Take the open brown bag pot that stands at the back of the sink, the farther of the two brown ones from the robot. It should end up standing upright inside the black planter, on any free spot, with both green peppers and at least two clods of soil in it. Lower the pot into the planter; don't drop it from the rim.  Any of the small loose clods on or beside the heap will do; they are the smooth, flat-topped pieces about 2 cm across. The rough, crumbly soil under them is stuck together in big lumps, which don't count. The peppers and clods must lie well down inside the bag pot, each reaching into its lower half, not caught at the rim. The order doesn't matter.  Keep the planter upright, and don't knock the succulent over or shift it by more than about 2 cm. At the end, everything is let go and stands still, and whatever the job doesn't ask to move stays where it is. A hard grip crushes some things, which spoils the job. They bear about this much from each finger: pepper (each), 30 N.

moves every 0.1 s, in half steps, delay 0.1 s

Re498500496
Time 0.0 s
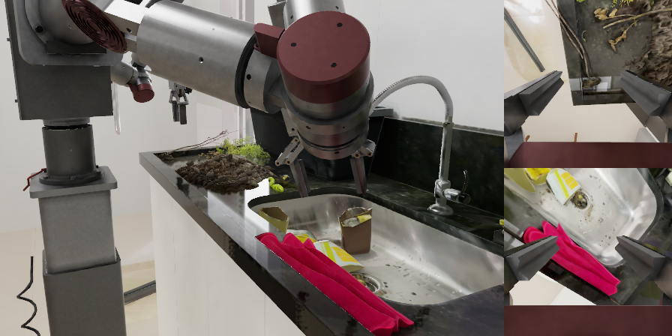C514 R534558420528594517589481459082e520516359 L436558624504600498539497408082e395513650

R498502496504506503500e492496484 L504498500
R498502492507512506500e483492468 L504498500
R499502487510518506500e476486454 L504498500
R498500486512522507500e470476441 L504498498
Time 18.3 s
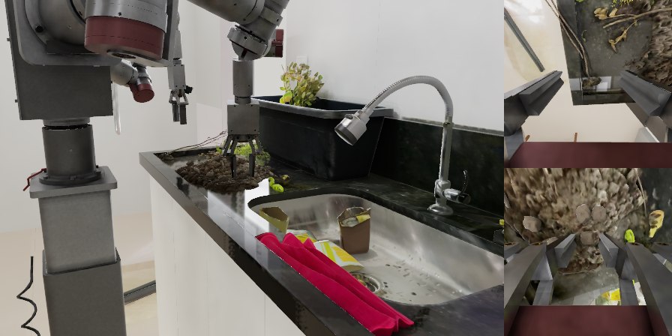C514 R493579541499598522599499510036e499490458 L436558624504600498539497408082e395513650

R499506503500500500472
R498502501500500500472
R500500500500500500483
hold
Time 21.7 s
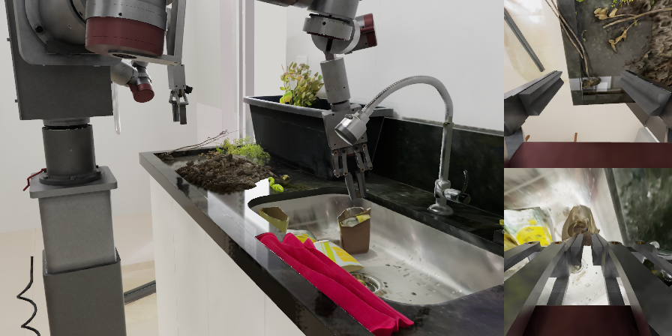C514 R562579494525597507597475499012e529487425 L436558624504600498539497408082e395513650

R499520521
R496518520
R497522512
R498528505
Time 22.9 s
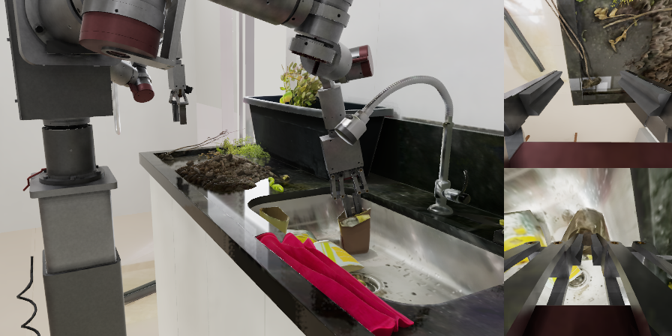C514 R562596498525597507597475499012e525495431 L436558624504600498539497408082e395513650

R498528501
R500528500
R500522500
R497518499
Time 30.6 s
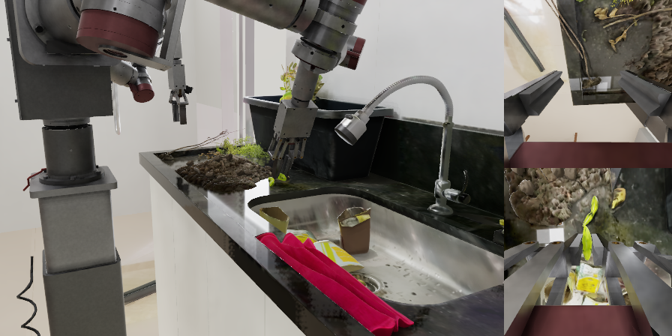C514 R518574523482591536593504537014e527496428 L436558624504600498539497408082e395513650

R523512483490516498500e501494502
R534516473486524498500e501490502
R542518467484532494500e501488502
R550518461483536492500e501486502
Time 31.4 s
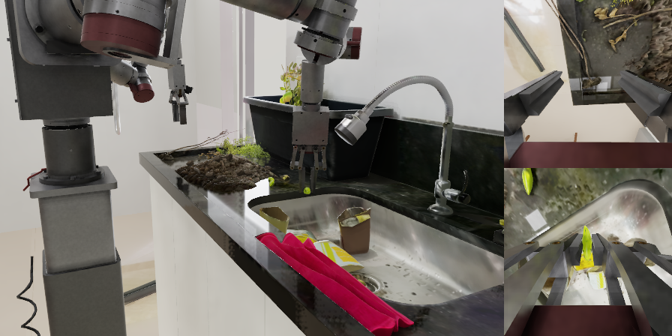C514 R537581508505598518599498483014e527491429 L436558624504600498539497408082e395513650

R567498455489544485500e502482504
R562494458492540484500e501484502
R555492463495536485500e502486499
R549492468496530486500e501488502
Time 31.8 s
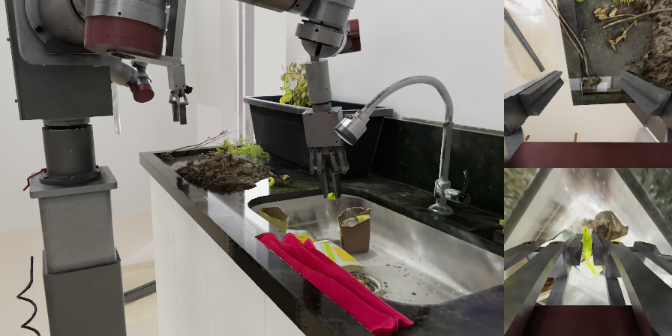C514 R549581500519598508589487457014e527488429 L436558624504600498539497408082e395513650

R535492477498522490500e499492503
R520494486499512494500e500496500
R506498495e500498500
hold
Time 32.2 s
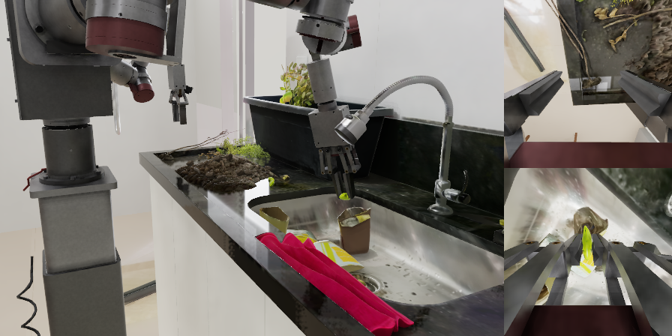C514 R555580495525597504581481445014e527487429 L436558624504600498539497408082e395513650

hold
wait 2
R507502510
R514506520
R514506524
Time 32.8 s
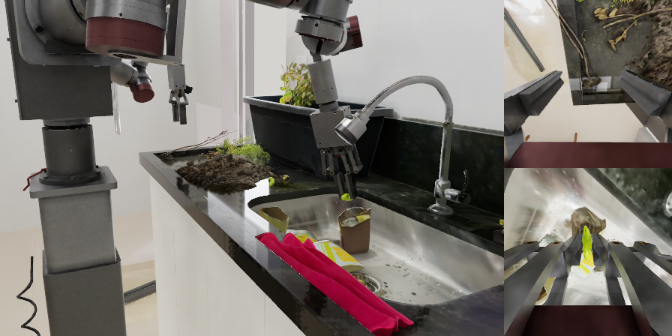C514 R557580496526597503581480444014e527487431 L436558624504600498539497408082e395513650

R512506525
R514506524
R509504518
R506512513
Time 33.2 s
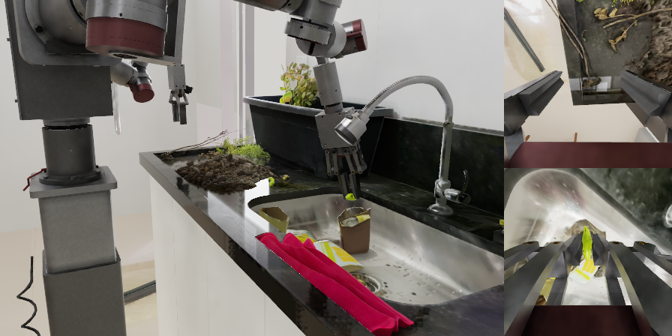C514 R560581500526597503581480444014e523487436 L436558624504600498539497408082e395513650

R508520512
R506518508
R500520500
R498526496
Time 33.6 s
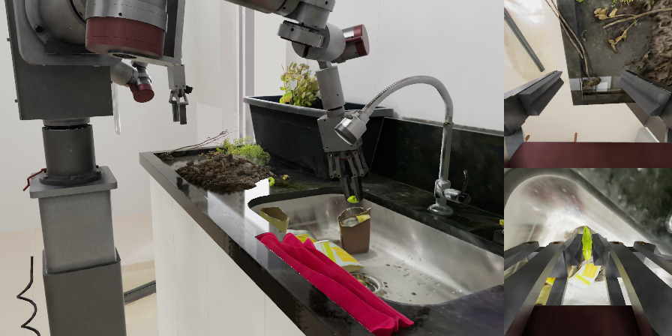C514 R562584503526597504581480444014e521488439 L436558624504600498539497408082e395513650

R499528494
R498528492
R500528491
R500530491
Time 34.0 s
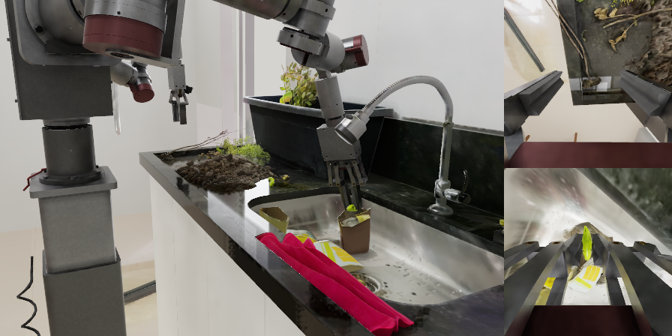C514 R561590502526597504581481445014e521491439 L436558624504600498539497408082e395513650

R501530493
R499528494
R498528492
R500528491
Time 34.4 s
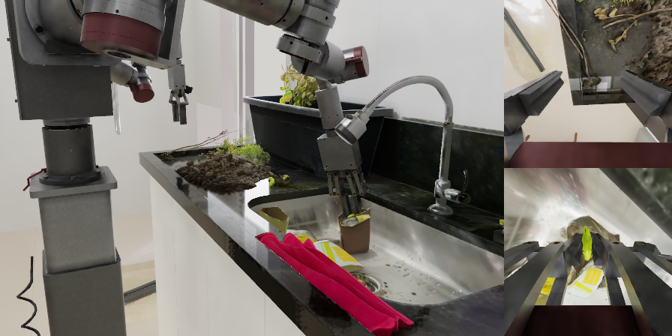C514 R561595500526597504581481445014e521494438 L436558624504600498539497408082e395513650

R501524493
R500518496
R499508498498500501514
R499502498498500501508
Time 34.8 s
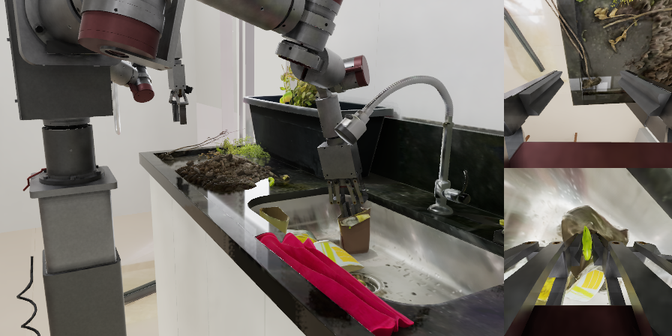C514 R562600499526597503581480444015e520496437 L436558624504600498539497408082e395513650

hold
hold
hold
hold
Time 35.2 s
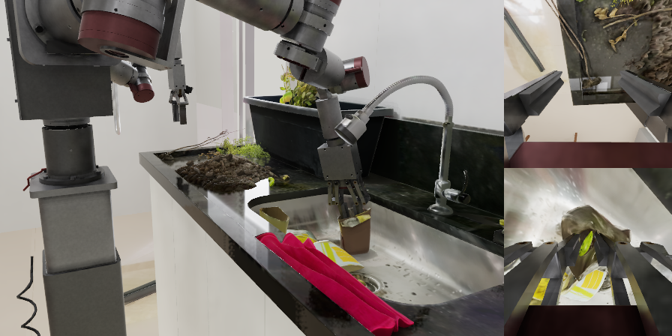C514 R562600499526597503581480444022e520496438 L436558624504600498539497408082e395513650

R499490503
R501478506
R501472506
R500470509
R501470506
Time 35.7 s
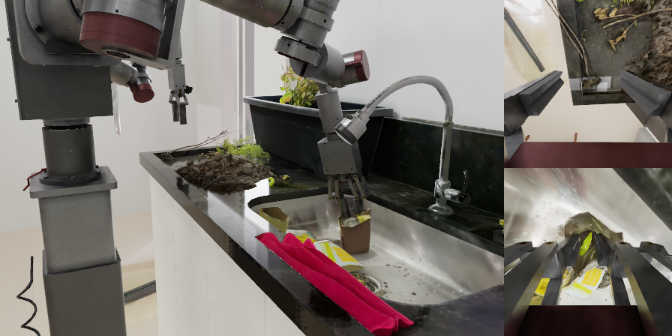C514 R562595500526597503581480445022e520494439 L436558624504600498539497408082e395513650

R501478506
R501478506
R499474507
R501472506
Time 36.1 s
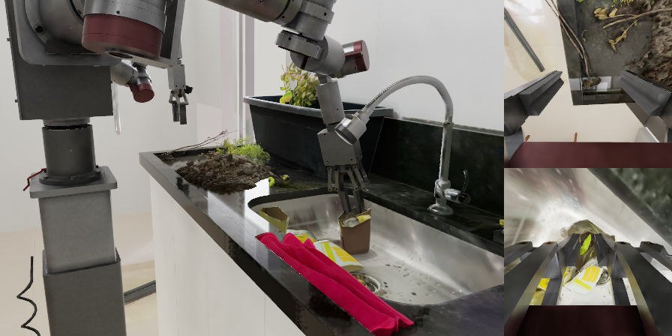C514 R562591501526597503581480444022e520492439 L436558624504600498539497408082e395513650

R502472508
R502472508
R499478507
R499478503500500500516
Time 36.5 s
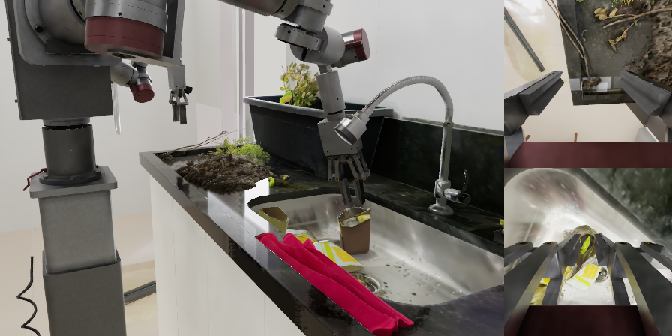C514 R562585502526597503581480444022e520488440 L436558624504600498539497408082e395513650

R500472500500500500516
R501470502502500499510
R503470501
R504470498
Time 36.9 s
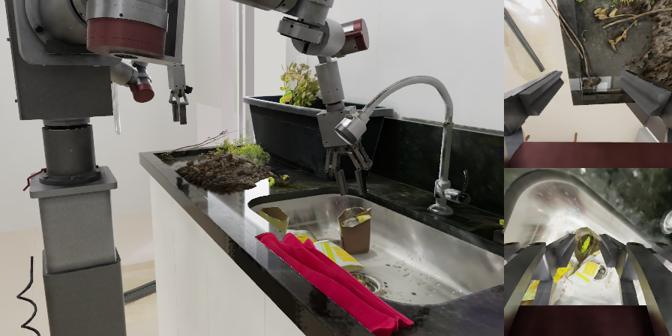C514 R561580503526597503581480445037e521486440 L436558624504600498539497408082e395513650

R502474499
R500486500
hold
hold
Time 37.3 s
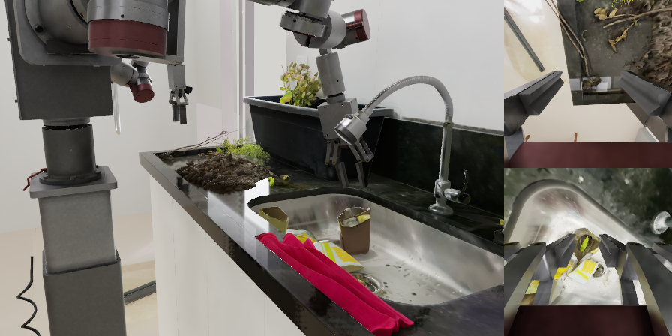C514 R561576503526597503581480445037e521484439 L436558624504600498539497408082e395513650

hold
R490502511501494502500e496502506
R456508543503478507500e492508511
R414512580510458511500e487516515
R376510607516444515500e485522516
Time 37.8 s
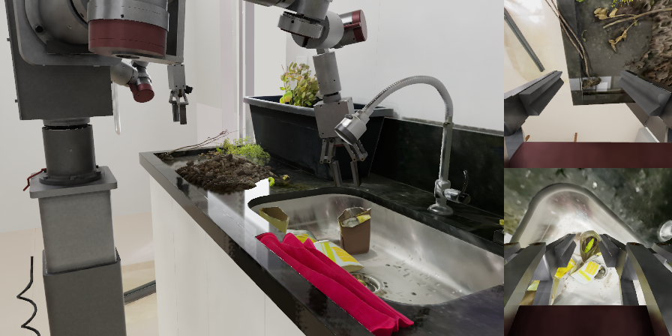C514 R556576509522597508587484454037e520485440 L436558624504600498539497408082e395513650

R357502614518438516500e482524517
R351494610520438515500e478524519
R357488596521446512500e482522517
R384484572519458509500e485518511
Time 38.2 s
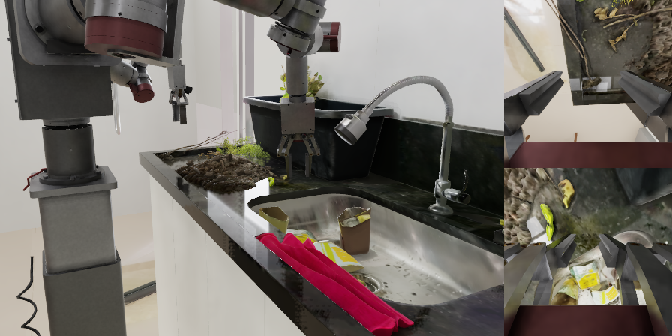C514 R527576532504596528600497497037e517489444 L436558624504600498539497408082e395513650

R427488543512474506500e492512506
R472496515504490503500e495506504
R495500503
hold
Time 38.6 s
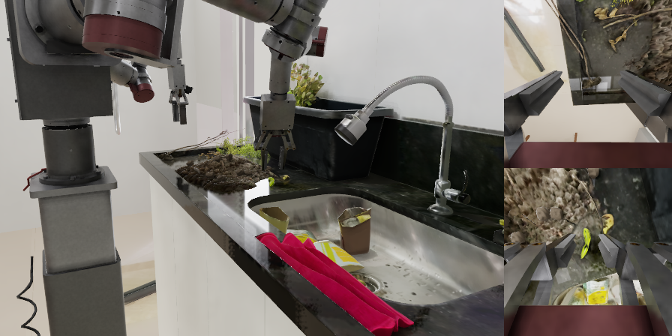C514 R513573540495594535599500514037e515492445 L436558624504600498539497408082e395513650

hold
hold
R497512504
R497522508
R496526511
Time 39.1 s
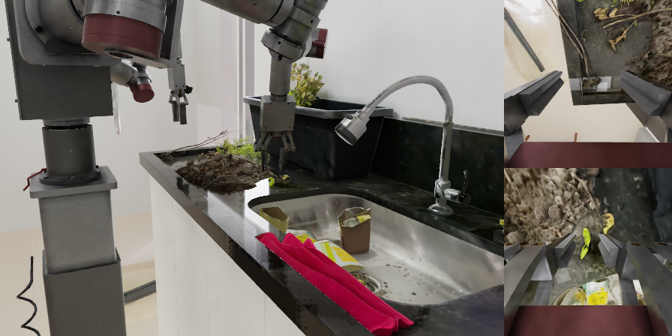C514 R513575541495594535599500514037e514492446 L436558624504600498539497408082e395513650

R494526512
R494526510
R494528510
R496516506
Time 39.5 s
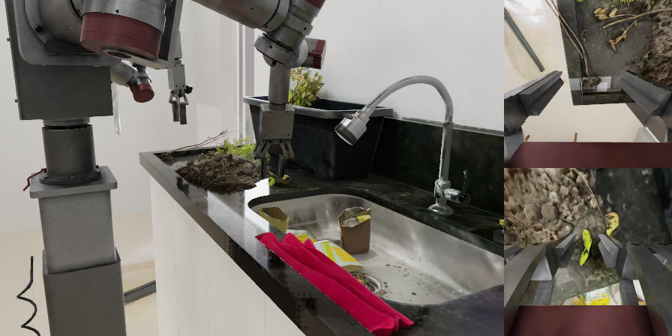C514 R513581543495594535599500514037e511494448 L436558624504600498539497408082e395513650

R497510504
R500510504
R499506503500498500495
R498502501500498500495
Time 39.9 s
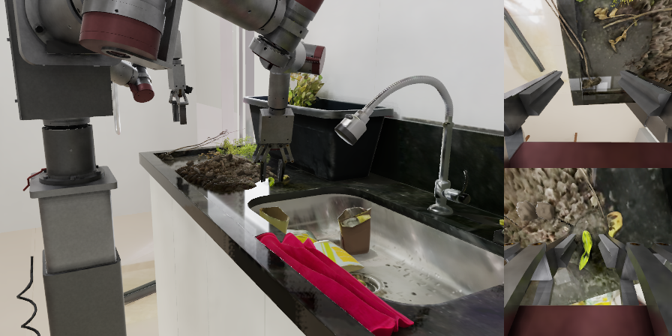C514 R513583544495594535599500514036e510495449 L436558624504600498539497408082e395513650

R498500501500500500491
R498500501500500500491
R500500500500500500491
R500500500500500500491
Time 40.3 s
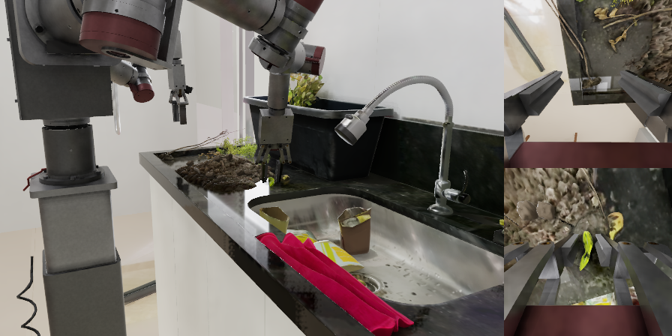C514 R512583544495594535599500515025e509495450 L436558624504600498539497408082e395513650

R500500500500500500491
R500500500500500500491
R500500500500500500492
R500500500500500500494
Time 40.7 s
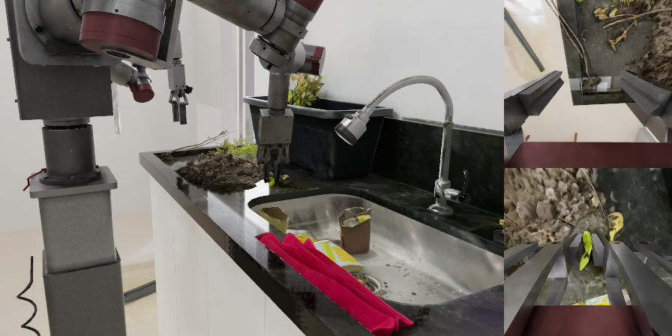C514 R512583544495594535599500515014e509495450 L436558624504600498539497408082e395513650

R500500500500500500495
R500500500500500500495
R502488499500500500506
R505476496
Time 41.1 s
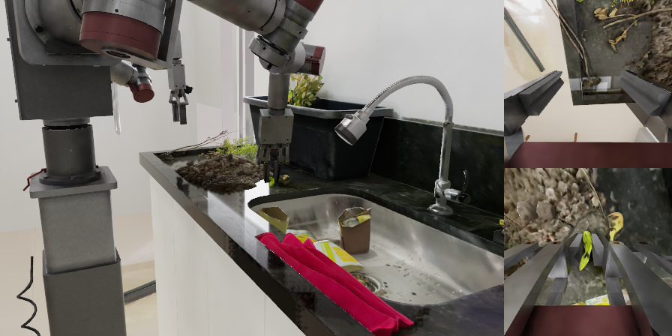C514 R512583544495594535599500515014e510495449 L436558624504600498539497408082e395513650

R506472495
R508472494
R505484497
R505484497
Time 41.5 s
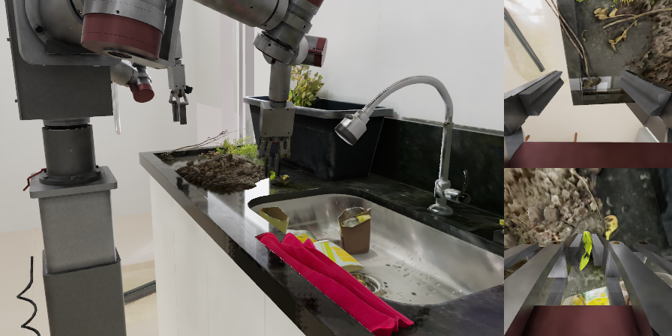C514 R513578543495594535599500515014e511493448 L436558624504600498539497408082e395513650

R505476496
R506472495
R506470495
R505482497
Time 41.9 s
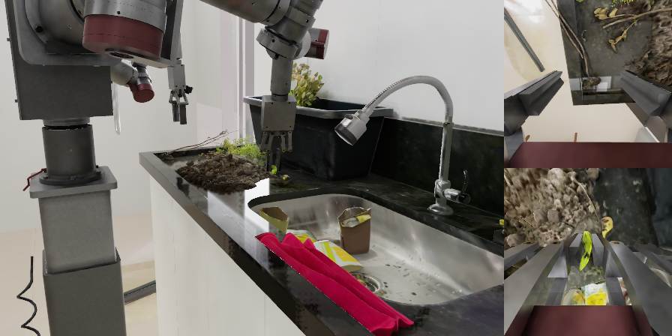C514 R514574542495594535599500515014e513491448 L436558624504600498539497408082e395513650

R503494501
hold
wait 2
R505502496500502500500e506504495
R519508489500506496500e510506489
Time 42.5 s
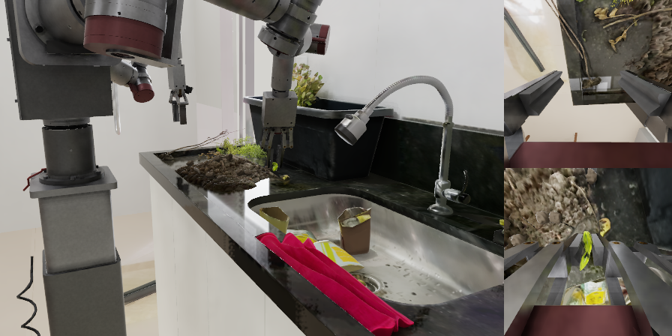C514 R515572542495594535599500515014e514490447 L436558624504600498539497408082e395513650

R541514479497512488500e515506484
R559522466495516485500e516510482
R572524460496520482500e521512475
R585526451496524478500e525514468
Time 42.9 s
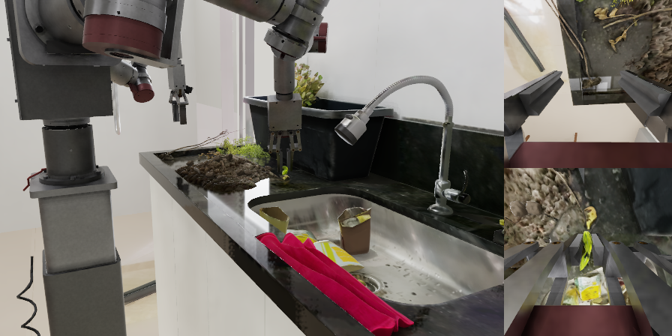C514 R524575537507594533600492504014e516492444 L436558624504600498539497408082e395513650

R592522446499524474500e527514463
R593518445502526472500e529516458
R591514444507526472500e528516456
R584506445510524473500e528516451
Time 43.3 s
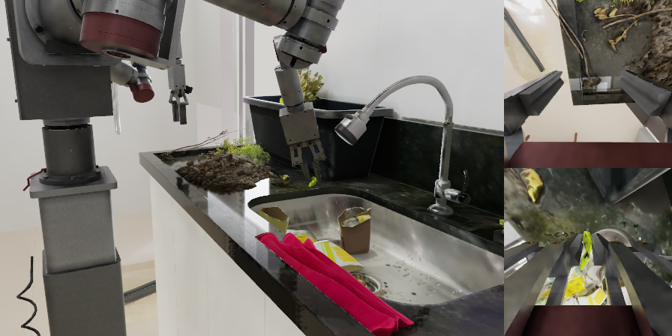C514 R542579526530590530595474483014e522495436 L436558624504600498539497408082e395513650

R576500446512522474500e524514453
R566496451515520475500e522512452
R555494457517516479500e520512453
R542490462518514483500e518510454
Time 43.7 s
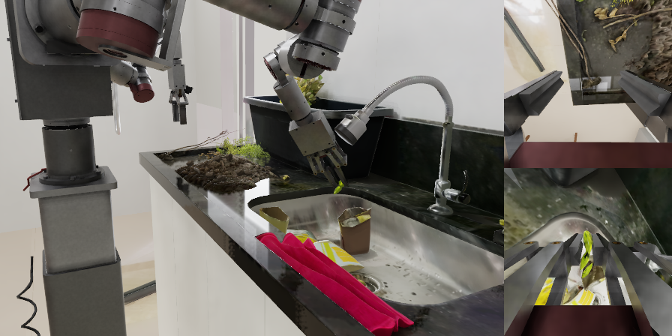C514 R559578515553578533583460462014e527498425 L436558624504600498539497408082e395513650

R529490467517510485500e515508457
R519490474516506488500e513508463
R512492479514506493500e510506469
R507494486511504495500e507504477
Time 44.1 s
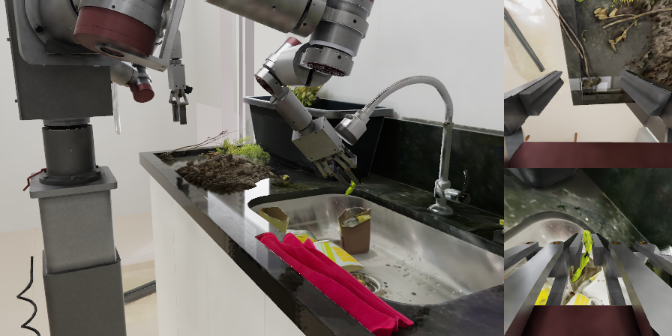C514 R563576510561569538577459452014e530499418 L436558624504600498539497408082e395513650

R503496492507502497500e505502487
R500500496e501500493
hold
hold
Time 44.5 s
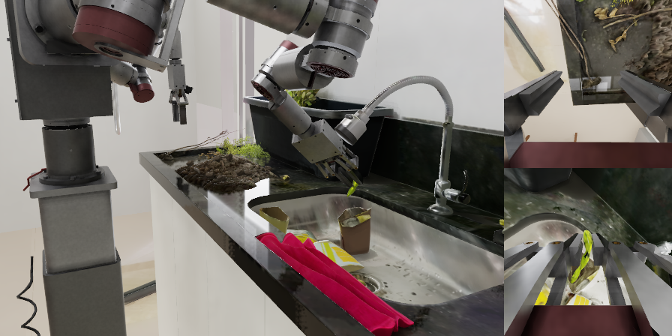C514 R563575509563566541576459449014e531500415 L436558624504600498539497408082e395513650

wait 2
R499506489
R497512479
R497516475
R498516477
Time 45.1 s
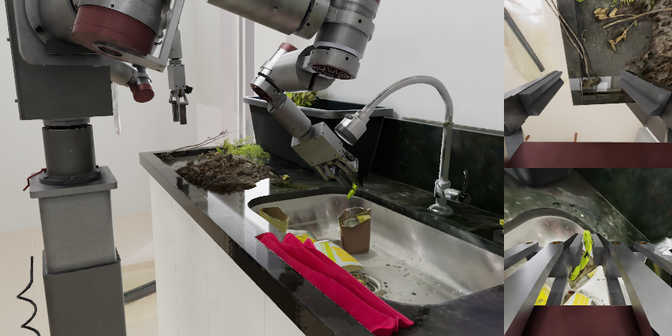C514 R563577506563566541576460449014e531500414 L436558624504600498539497408082e395513650

R498516477
R498510486
R499516494
R500524496
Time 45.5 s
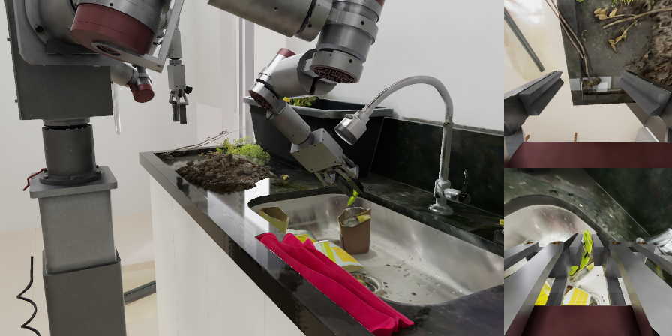C514 R562579503563566541576459449014e531501411 L436558624504600498539497408082e395513650

R498530496
R499530498
R499530498
R499520498
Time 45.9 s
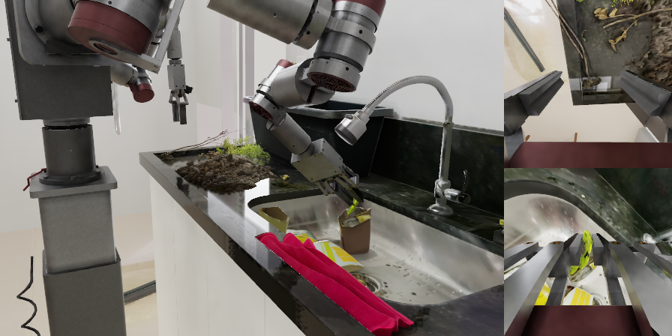C514 R563585502563566541576459449014e531504411 L436558624504600498539497408082e395513650

R498520496
R501524497
R499528498
R498530496
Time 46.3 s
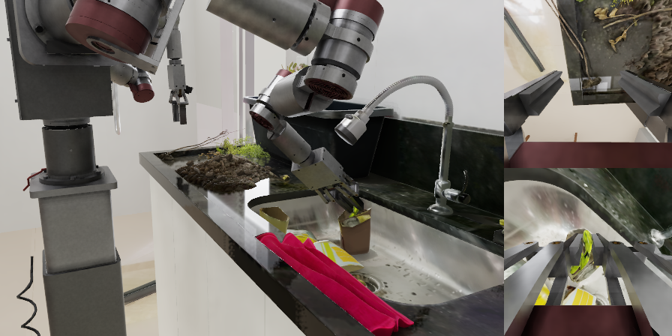C514 R563590501563566541576459449014e529507410 L436558624504600498539497408082e395513650

R498530496
R499520498
R497514499
R499514498
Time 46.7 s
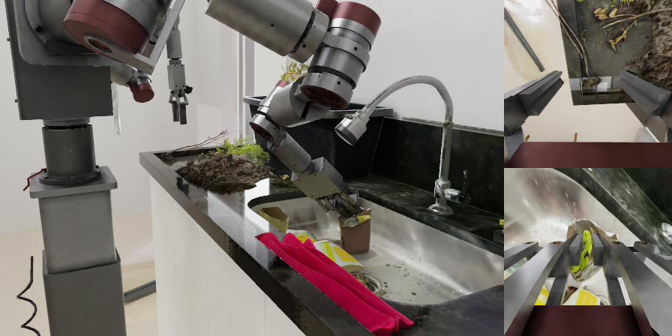C514 R563595501563566541576459449014e528510410 L436558624504600498539497408082e395513650

R500508500498498501514
R500502500498498501508
hold
hold
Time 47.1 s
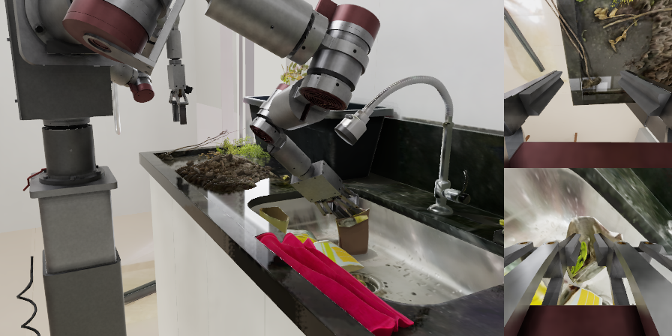C514 R562596501562567541576460449021e528510410 L436558624504600498539497408082e395513650

hold
hold
R499488503
R499476503
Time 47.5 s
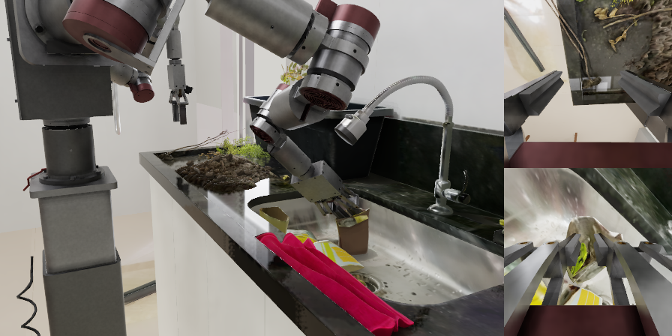C514 R562596501562567541576460449021e528510410 L436558624504600498539497408082e395513650

R500470504
R502470504
R501476502
R501478502
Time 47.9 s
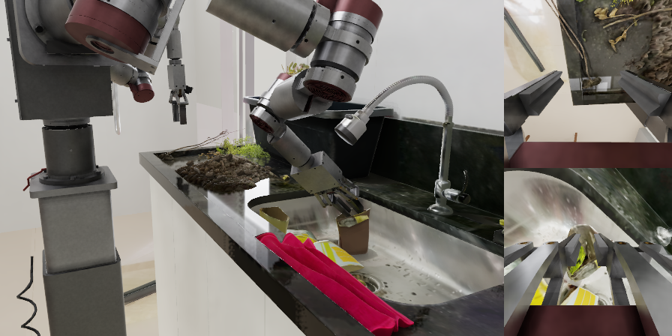C514 R562591501562567541576460450021e530507411 L436558624504600498539497408082e395513650

R501474502
R502470504
R502470504
R502476504
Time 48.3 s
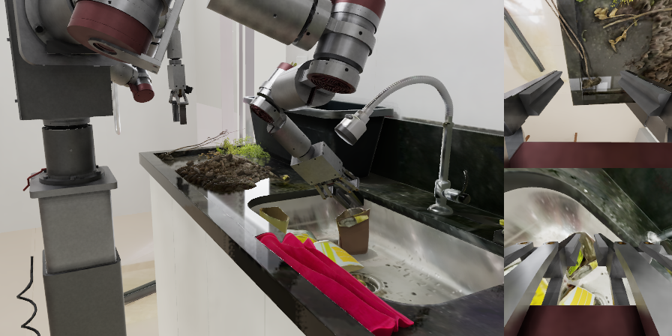C514 R562586502562567541576460450021e531504411 L436558624504600498539497408082e395513650

R501476502500502500507
R500474500500502500507
R501470502502500499505
R503470501
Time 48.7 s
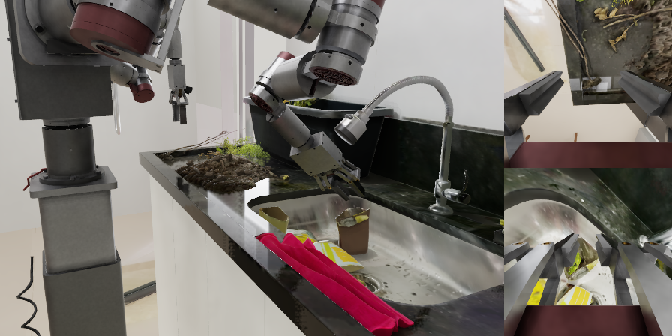C514 R562580502562567541576460449027e532501411 L436558624504600498539497408082e395513650

R502470499
R502474499
R503486501
hold
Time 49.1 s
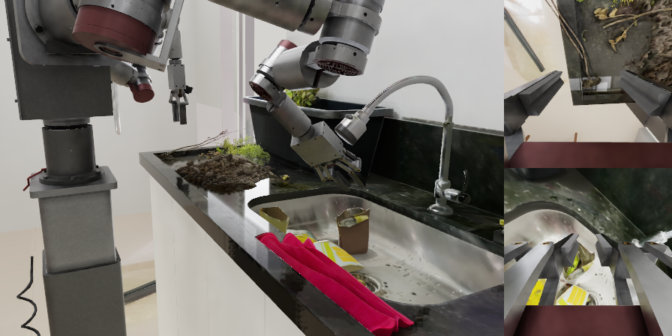C514 R562575502562567541576460449027e533498410 L436558624504600498539497408082e395513650

hold
hold
R486514498498504510500e500498504
R454546497499514531500e496496515
R427560499502520546500e495496522
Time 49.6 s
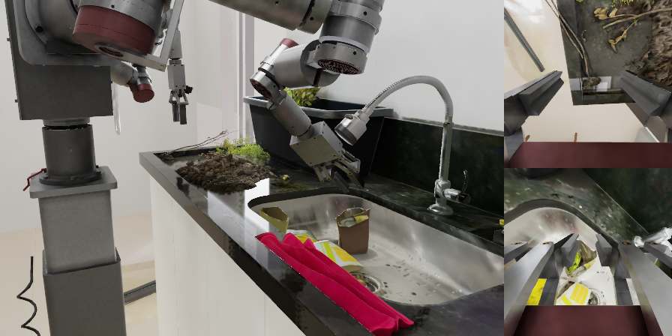C514 R560578501559571538577465447027e532498411 L436558624504600498539497408082e395513650

R434544505502516537500e495496518
R470516503501508515500e498498510
R495502503
hold
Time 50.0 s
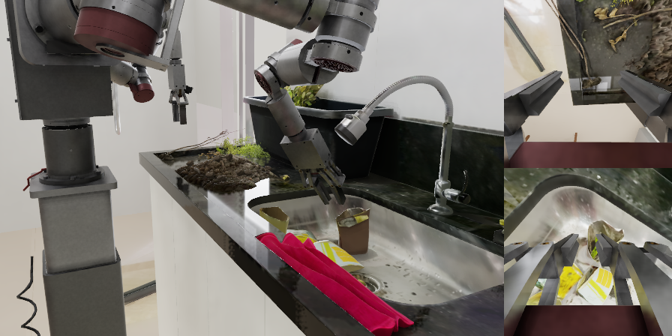C514 R550585502547581534577480440027e532498414 L436558624504600498539497408082e395513650

hold
hold
R504510503
R508522503
R507528506
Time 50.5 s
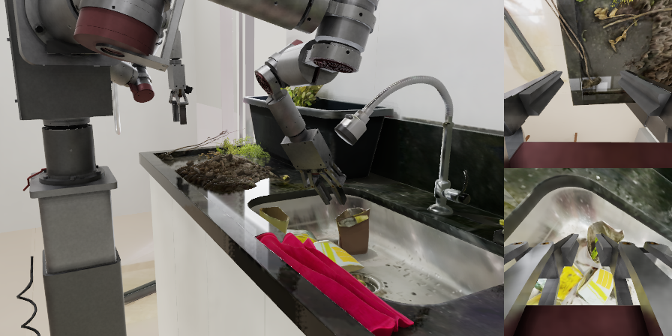C514 R551586502548581534577480439027e532498415 L436558624504600498539497408082e395513650

R506524504
R505524502501498502495
R506526504501498502495
R508528503
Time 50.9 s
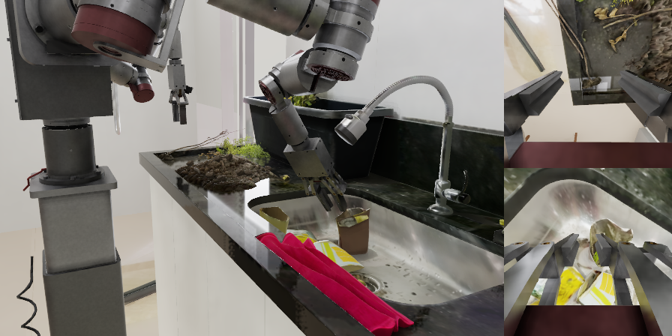C514 R552591503547581535577482439024e531501415 L436558624504600498539497408082e395513650

R507524501
R505522502
R505520502
R503514501
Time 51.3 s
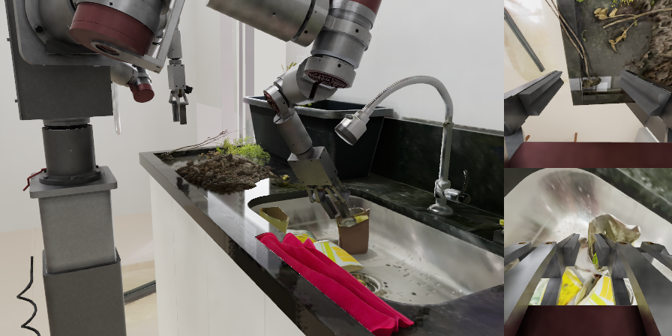C514 R554595504547581535577482439023e530503415 L436558624504600498539497408082e395513650

R503510501500500500495
R503510501500500500495
R501508502500500500495
R500502500500500500495
